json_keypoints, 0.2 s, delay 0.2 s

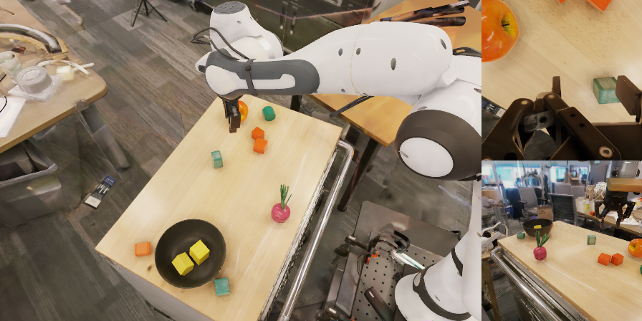R 659 -167 114, 0 3 -100, -65 76 2, 60. Camera 345 392 815, 26 -52 -81, -89 -45 0
{"arm": {"points": [658.6, -170.9, 234.0, 684.9, -197.4, 113.2, 633.2, -136.8, 114.9]}}

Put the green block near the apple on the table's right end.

{"arm": {"points": [665.7, -89.9, 209.8, 691.3, -120.4, 89.8, 640.7, -58.8, 89.8]}}
